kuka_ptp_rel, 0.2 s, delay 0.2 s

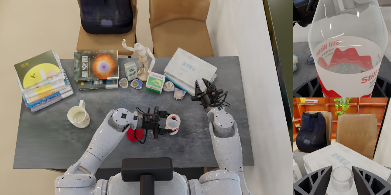R joints 76 65 -88 -103 20 15 11, 501 -248 150, 93 25 -28, 26 -97 0, 31. L joints 82 -73 -56 -87 -3 3 -60, 307 -121 109, -3 -95 -31, -100 4 0, 54. Camera 13 -9 1305, 34 1 -94, -1 -100 -2

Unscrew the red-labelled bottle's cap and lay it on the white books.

R: PTP_REL {A1 1.99, A2 1.54, A3 -1.12, A4 2.14, A5 -1.23, A6 -0.11, A7 -2.32}
R: GRIP(0.0)
L: PTP_REL {A1 1.32, A2 0.91, A3 -0.99, A4 -1.20, A5 -0.36, A6 0.29, A7 0.87}
L: GRIP(13.9)
